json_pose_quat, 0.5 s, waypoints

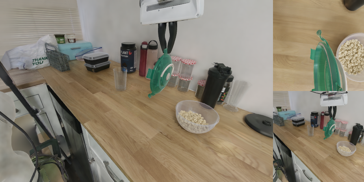R 500 -110 307, 1 -14 -99, 8 -99 14, 9. Camera 83 -343 394, 65 58 -49, 68 -74 3
{"arm": {"position": [0.500, -0.110, 0.307], "rotation": [0.069, 0.997, 0.042, 0.001], "gripper": 0.009}}

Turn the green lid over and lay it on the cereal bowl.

{"arm": {"position": [0.535, -0.191, 0.305], "rotation": [0.088, 0.992, 0.091, 0.005], "gripper": 0.000}}
